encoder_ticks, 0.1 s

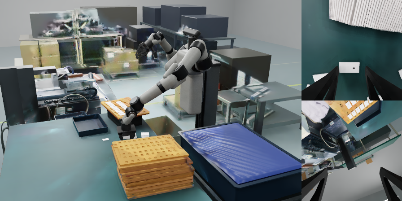R joints 47 69 126 -142 27 -41 -85, 278 -253 404, 76 3 -65, 31 86 40, 89. L joints -65 31 -84 -53 11 2 -56, 505 231 19, -3 -14 -99, -99 11 2, 44. Camera 923 1758 846, -33 -88 -34, -94 35 0
2588,2838,3479,435,2354,1586,1077,89,1308,2402,1096,1440,2173,2070,1409,44

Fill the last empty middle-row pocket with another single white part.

2588,2838,3479,435,2354,1586,1077,89,1306,2402,1098,1439,2170,2067,1415,45
